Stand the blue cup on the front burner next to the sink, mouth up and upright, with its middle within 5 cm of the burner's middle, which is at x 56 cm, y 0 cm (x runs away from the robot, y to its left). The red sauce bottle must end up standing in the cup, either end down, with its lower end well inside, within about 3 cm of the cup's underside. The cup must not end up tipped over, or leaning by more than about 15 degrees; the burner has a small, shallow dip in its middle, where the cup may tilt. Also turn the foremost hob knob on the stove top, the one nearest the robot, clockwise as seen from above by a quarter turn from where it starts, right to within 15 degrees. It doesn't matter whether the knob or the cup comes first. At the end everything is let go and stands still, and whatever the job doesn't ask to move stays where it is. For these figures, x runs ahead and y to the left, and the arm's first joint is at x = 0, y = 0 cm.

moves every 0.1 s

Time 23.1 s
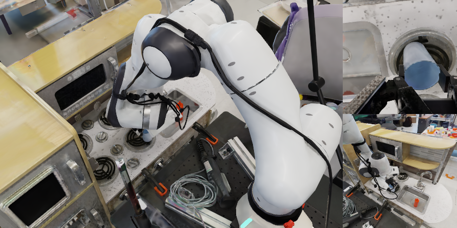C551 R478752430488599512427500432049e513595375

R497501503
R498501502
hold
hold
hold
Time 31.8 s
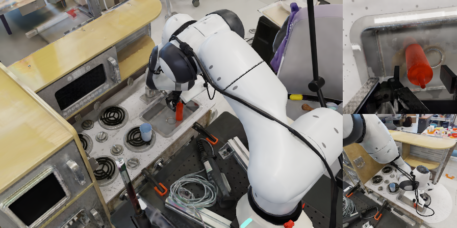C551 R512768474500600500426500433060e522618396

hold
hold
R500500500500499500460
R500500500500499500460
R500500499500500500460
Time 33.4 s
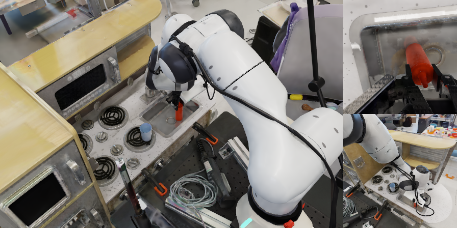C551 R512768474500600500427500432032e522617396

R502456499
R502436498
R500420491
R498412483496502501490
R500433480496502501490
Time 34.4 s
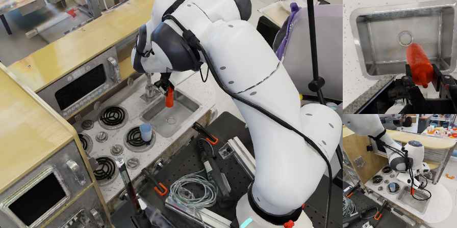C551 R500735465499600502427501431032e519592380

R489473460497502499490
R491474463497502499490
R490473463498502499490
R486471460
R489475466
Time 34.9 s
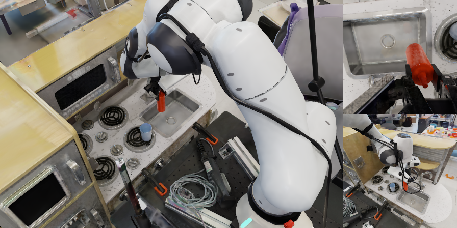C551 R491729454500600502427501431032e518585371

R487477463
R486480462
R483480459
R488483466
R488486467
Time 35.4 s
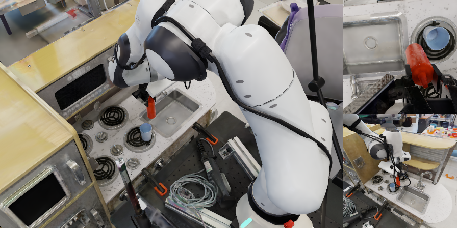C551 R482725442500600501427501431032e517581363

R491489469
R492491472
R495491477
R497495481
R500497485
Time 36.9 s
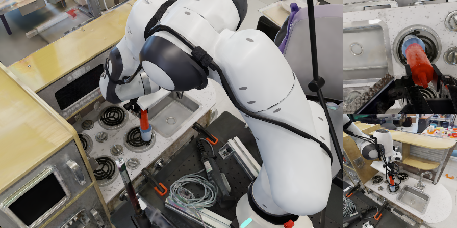C551 R477727431502600501428502431032e515580358

R501502498499502502490
R501501499499502502490
hold
R502500498
R501499498
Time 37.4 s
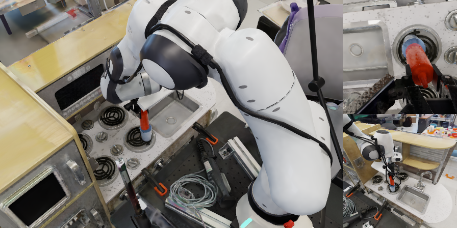C551 R477728431501600501427501432032e515581358

R501498498
R500498498
R500497498
R500497498
R500497498
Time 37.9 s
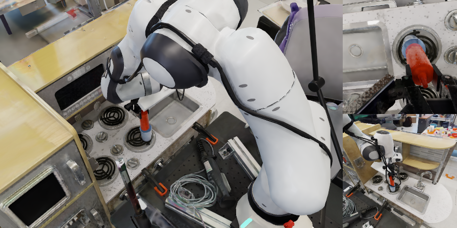C551 R477728431500600500426500432032e515581359

R500497498
R500498499
hold
hold
hold
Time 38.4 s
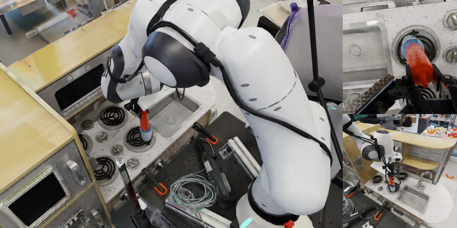C551 R477728431500600500426500432032e516580359

hold
R500503501
R499506502
R499507503
R499510504
R499512504
R499513504
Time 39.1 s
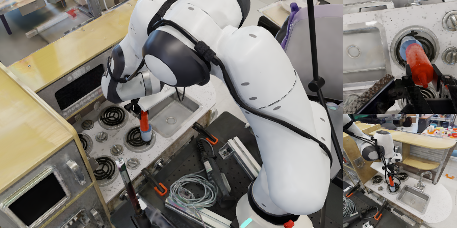C551 R477728430499600499426499432032e516580359

R499515505
R499517505
R499516506
R500500500500500500490
hold
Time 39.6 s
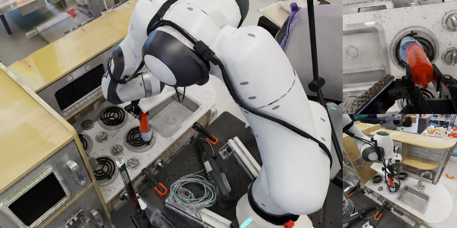C551 R477729430498600499426498433032e516581360

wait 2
R501503501
R501505503
R502507505
R502507505
R502510505
R501513504
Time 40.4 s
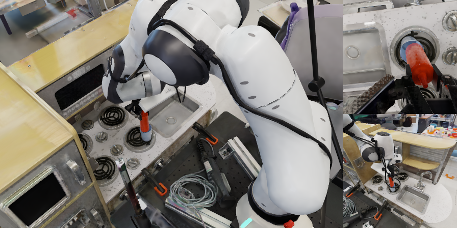C551 R477730430498600499426498433032e516581360

R500515504
R500516504
R499517505
R498516505
R498517506
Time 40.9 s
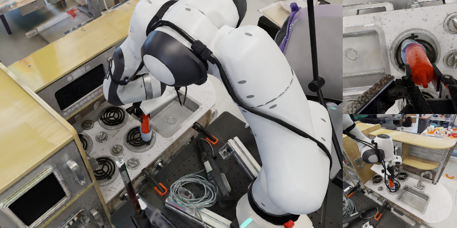C551 R478732429498600499426498433032e515582361

R497517507
R497516507
R496517508
R496518508
R496517508
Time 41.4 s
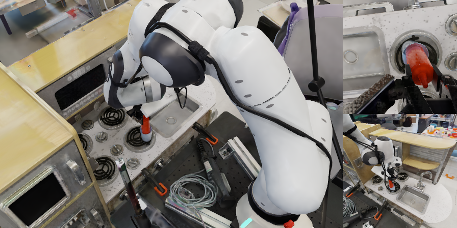C551 R478735429498600499426498433032e514584362

R496518508
R496518508
R496517508
R496518508
R496518508
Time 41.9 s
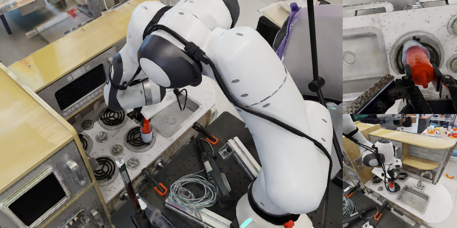C551 R478738429498600499426498433032e513586364

R495517508
R496518508
R496518507
R497518507
R497518507
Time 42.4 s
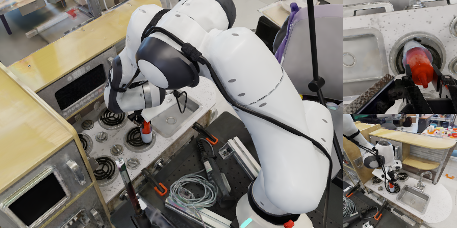C551 R478741429498600499426498433032e512588365

R497519507
R496518507
R496515507
R496513507
R496511507
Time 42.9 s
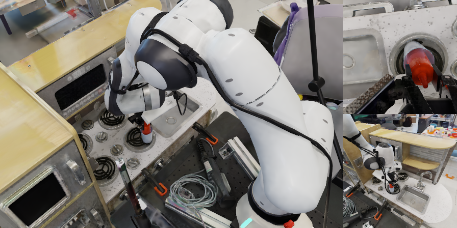C551 R478744429499600499426498433032e511590366

R496510507
R496509507
R497509507
R498507505
R499504503
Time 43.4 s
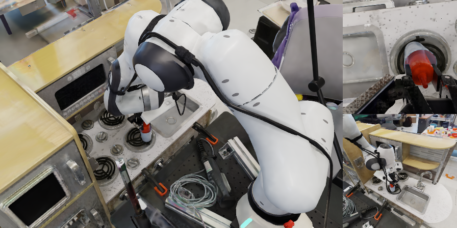C551 R477746431499600499426498433032e510592367

hold
hold
hold
R501501499500500500531
R501501499500500500531
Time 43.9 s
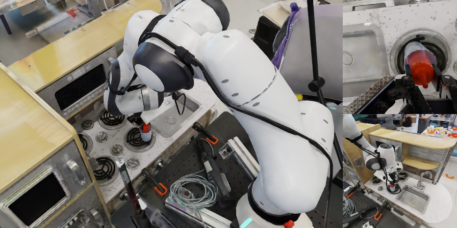C551 R477746431499600499426498432035e510592367

R501501499500500500531
R500500499500500500524
R499497500500500500515
R499496501500500501505
R499496500
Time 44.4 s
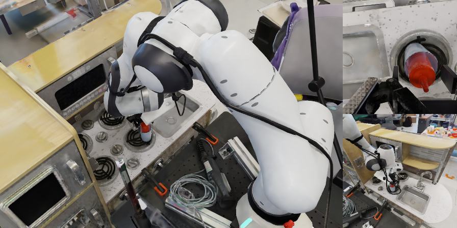C551 R478747431499600499426499432063e509593367

R500496500
R500496499
R500497498
R500497498
R500497498
R500497498
R501489498
R502482498
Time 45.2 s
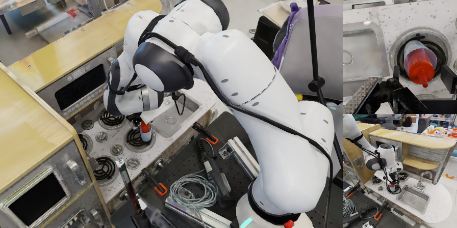C551 R477746431498600500426498432062e510591367

R503466497
R505453497
R511445490
R516443483498500497500
R519452478498501497500
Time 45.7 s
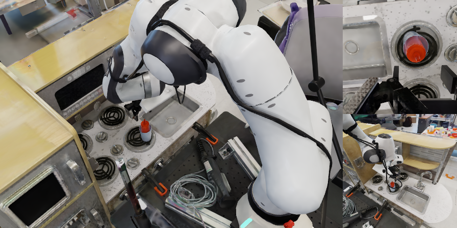C551 R477730432496600501428497431062e516582362

R521462477498502497500
R518478481498502497500
R514489486498502496500
R511496490499502496500
R508499494499502496500
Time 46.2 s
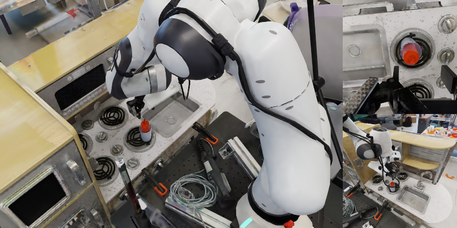C551 R480722428495600500428496431062e521574357

R507500495499502496500
R506499497500502496500
R505499497500502497500
R503499498
R501500499
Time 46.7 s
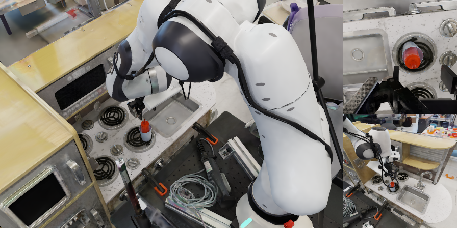C551 R481722427499600500426499432062e521574356

R501499500
hold
hold
hold
hold
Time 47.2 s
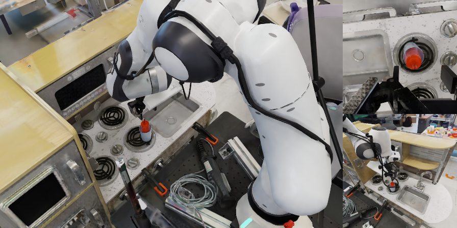C551 R482722427499600500426499433062e521574356

hold
hold
hold
hold
hold
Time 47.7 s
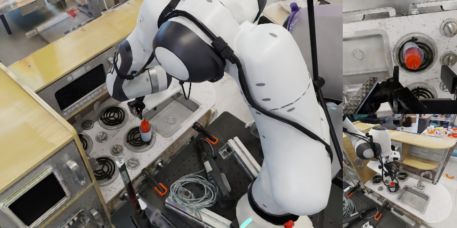C551 R481722427499600500426499433062e521574356

hold
hold
hold
hold
hold
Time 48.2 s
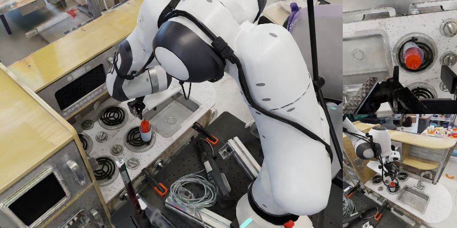C551 R481722427499600500426499433062e521574356

done
